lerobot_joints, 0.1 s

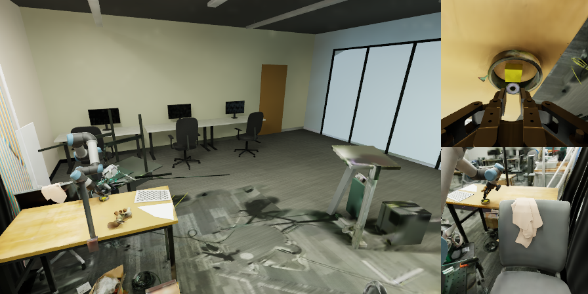R joints -298 -139 -74 -59 125 86, 343 662 40, -52 25 -82, -42 -91 -1, 18. Camera 1218 2457 1076, -80 -50 -33, -53 85 0
{"j1.pos": -298.0, "j2.pos": -139.3, "j3.pos": -73.5, "j4.pos": -58.7, "j5.pos": 125.1, "j6.pos": 86.4, "grip.pos": 22}

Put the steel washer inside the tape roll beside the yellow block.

{"j1.pos": -298.0, "j2.pos": -139.8, "j3.pos": -73.3, "j4.pos": -58.8, "j5.pos": 125.2, "j6.pos": 86.4, "grip.pos": 9}
